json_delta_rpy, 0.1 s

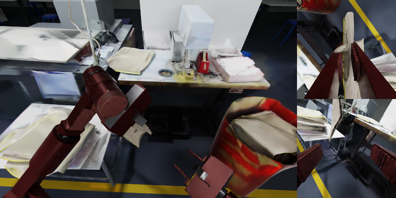R 585 -146 1, 77 61 -22, 64 -69 33, 74. L 669 33 139, 32 -27 -91, -66 63 -42, 9. Base. Head 0 43. Camera 325 -1 580, 73 1 -68, 2 -100 1

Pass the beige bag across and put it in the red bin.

{"right": {"position": {"x": 2.2, "y": 5.3, "z": 10.8}, "rotation": {"roll": -0.4, "pitch": -2.1, "yaw": 0.4}, "grip": 0.76}, "left": {"position": {"x": -1.5, "y": -3.1, "z": 2.4}, "rotation": {"roll": 0.0, "pitch": 0.4, "yaw": -1.3}, "grip": 0.00}}
